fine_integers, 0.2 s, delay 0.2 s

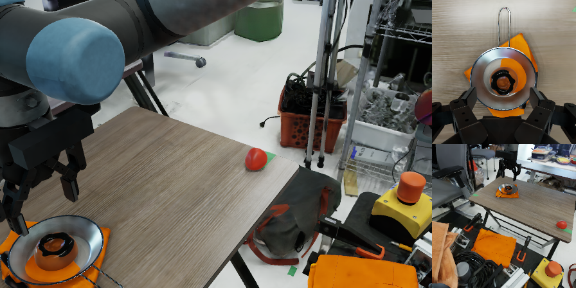R 658 159 117, -1 0 -100, 0 100 0, 73. Camera 215 383 527, 48 -67 -56, -82 -58 0
65834,15940,11713,-17,-31306,11,7294

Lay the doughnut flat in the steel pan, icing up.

65001,15959,14426,-15,-31372,-74,8489
